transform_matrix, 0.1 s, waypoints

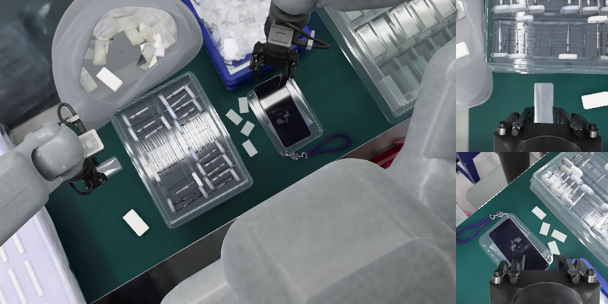R 356 -228 141, -22 22 -95, 68 73 1, 49. L 376 183 110, 0 -9 -100, -100 0 0, 31. Camera 103 22 1336, 14 -8 -99, -51 -86 0
right matrix: -0.698 0.681 -0.221 0.356 0.644 0.732 0.221 -0.228 0.313 0.012 -0.950 0.141; gripper: 0.049
left matrix: 0.000 -1.000 -0.003 0.376 -0.996 0.000 -0.089 0.183 0.089 0.003 -0.996 0.110; gripper: 0.031

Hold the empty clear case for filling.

right matrix: -0.463 0.863 -0.204 0.360 0.773 0.505 0.383 -0.103 0.433 0.019 -0.901 0.141; gripper: 0.050
left matrix: 0.001 -1.000 0.001 0.378 -0.996 -0.001 -0.085 0.184 0.085 -0.001 -0.996 0.111; gripper: 0.024
